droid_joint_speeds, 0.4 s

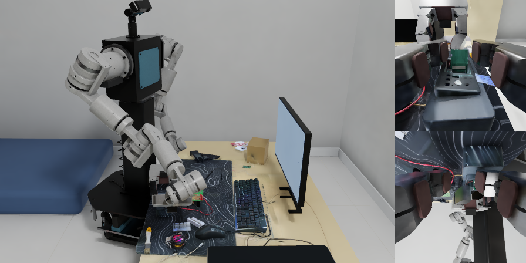R joints 144 -90 -13 -40 146 -121 -153, 319 -298 59, -35 75 -57, -92 -40 3, 52. L joints -69 -104 131 -67 -115 30 148, 263 -281 76, 37 -93 -6, -93 -37 -4, 55. Camera 940 -1678 962, -32 88 -34, 94 34 0

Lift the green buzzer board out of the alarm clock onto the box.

[0.00, 0.00, 0.00, 0.00, 0.00, 0.00, 0.00, 0.48, -0.07, -0.11, -0.05, 0.15, 0.02, 0.02, 0.04, 0.45]
